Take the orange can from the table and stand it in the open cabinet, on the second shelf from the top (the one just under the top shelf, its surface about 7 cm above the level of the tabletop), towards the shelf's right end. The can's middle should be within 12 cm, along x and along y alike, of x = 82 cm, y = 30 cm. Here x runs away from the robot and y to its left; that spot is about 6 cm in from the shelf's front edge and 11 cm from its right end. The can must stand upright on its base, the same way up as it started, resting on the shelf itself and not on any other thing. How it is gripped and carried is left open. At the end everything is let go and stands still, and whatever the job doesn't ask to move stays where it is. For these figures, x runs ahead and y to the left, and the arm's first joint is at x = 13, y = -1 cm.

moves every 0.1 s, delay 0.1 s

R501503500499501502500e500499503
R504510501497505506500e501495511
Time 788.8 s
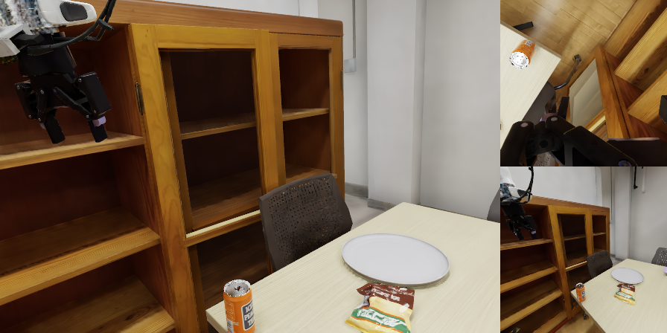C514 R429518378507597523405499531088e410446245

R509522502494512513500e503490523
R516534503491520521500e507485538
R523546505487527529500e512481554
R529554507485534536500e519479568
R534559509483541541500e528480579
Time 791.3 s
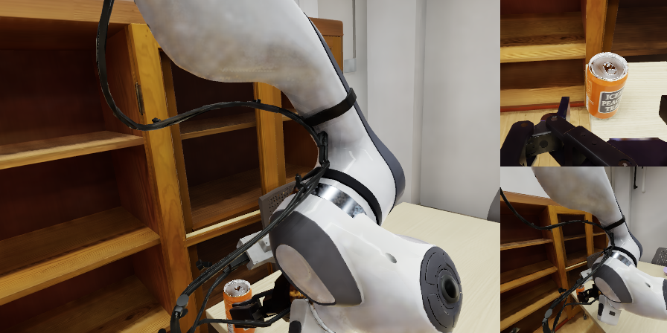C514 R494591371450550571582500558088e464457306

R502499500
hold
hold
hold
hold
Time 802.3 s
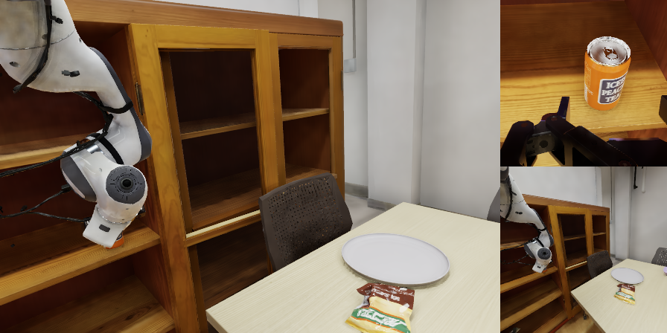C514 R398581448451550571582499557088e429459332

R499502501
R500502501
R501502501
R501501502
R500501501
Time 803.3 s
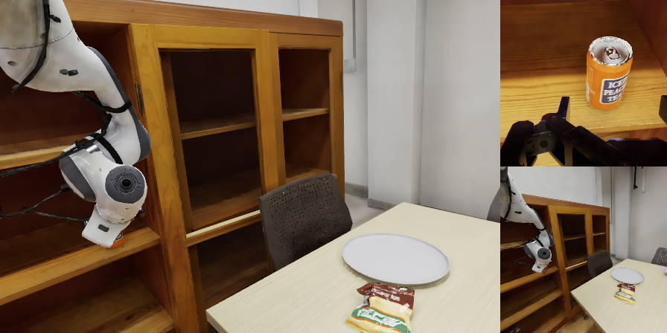C514 R398581447451550571582500557088e429459332

hold
hold
hold
hold
hold
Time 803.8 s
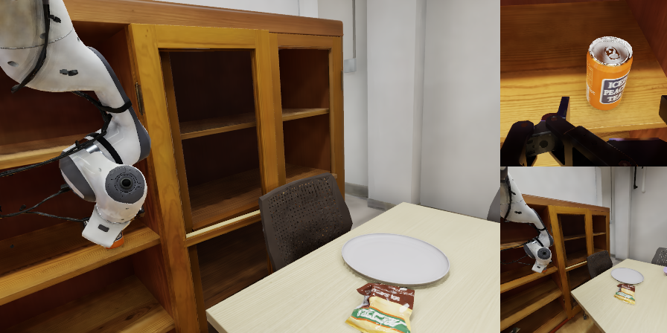C514 R398581447451550571582500557088e429459332

hold
hold
hold
hold
hold
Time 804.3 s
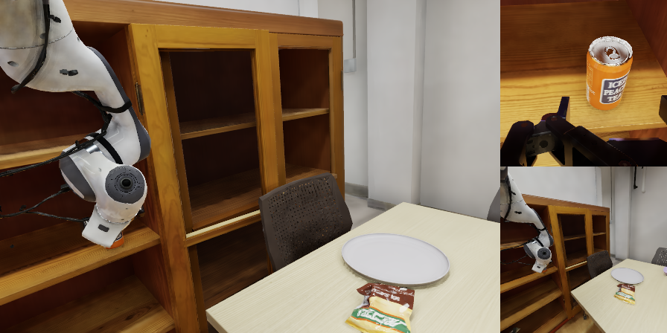C514 R398581447451550571582500557088e429459332

done
